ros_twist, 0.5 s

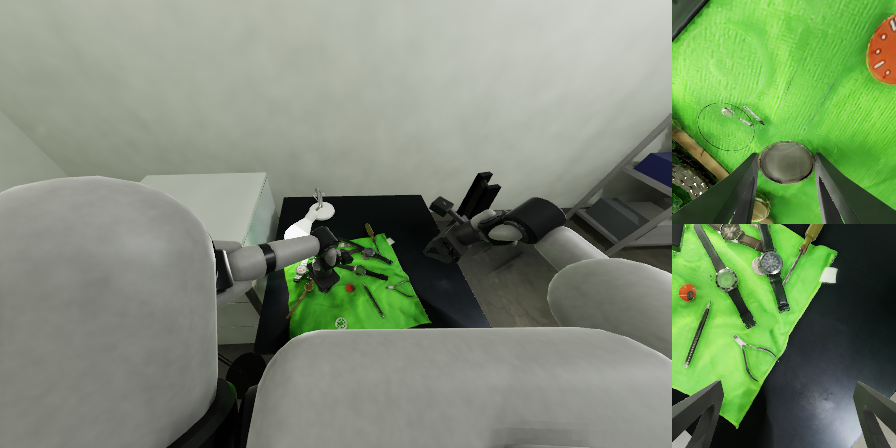R 444 -223 210, 39 34 -86, 67 -74 1, 89. L 426 102 12, 0 0 -100, -82 -57 0, 38. Base. Camera 63 62 678, 70 0 -71, -1 -100 0

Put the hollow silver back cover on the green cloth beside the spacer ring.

right_twist: {linear: {x: 0.000, y: 0.000, z: 0.000}, angular: {x: 0.00, y: 0.00, z: 0.00}}
right_gripper: {position: 0.089}
left_twist: {linear: {x: -0.001, y: -0.002, z: 0.000}, angular: {x: -0.01, y: 0.00, z: -0.01}}
left_gripper: {position: 0.033}
cmd_vel: {linear: {x: 0.000, y: 0.000}, angular: {z: 0.000}}
